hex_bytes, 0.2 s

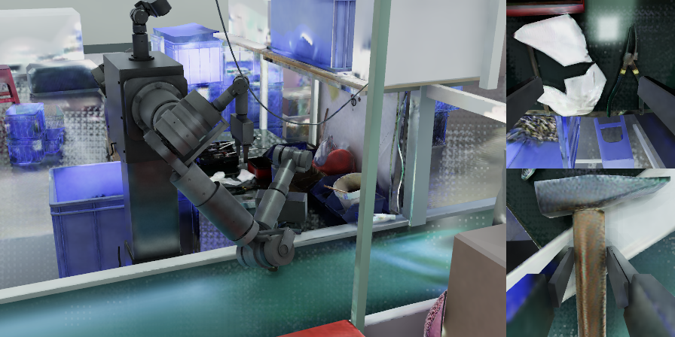R 93 835 1678, 6 97 24, 98 -1 -22, 26. L -44 758 2219, 0 100 1, 34 1 -94, 80. Camera 871, 0 34 94, 100 0 0

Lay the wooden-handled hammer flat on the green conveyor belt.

828803763800800800FFF800800800800800800001
